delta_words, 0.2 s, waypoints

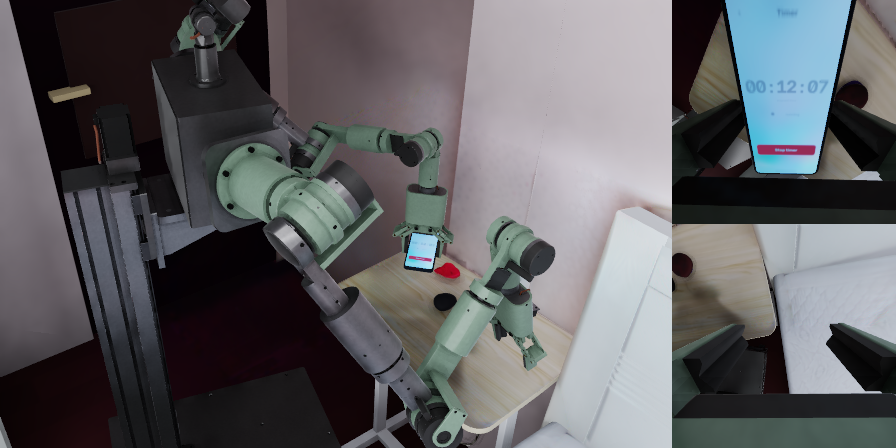R 351 1024 1053, 23 96 14, 47 2 -88, 75. L 220 1133 1523, 0 100 2, 97 1 -23, 74. Base. Camera 1290, 0 56 83, 100 0 0

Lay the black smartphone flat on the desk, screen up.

R left 9 down 23 away 83 tipaway 2 ccw 10 L right 0 tipaway 0 close 14
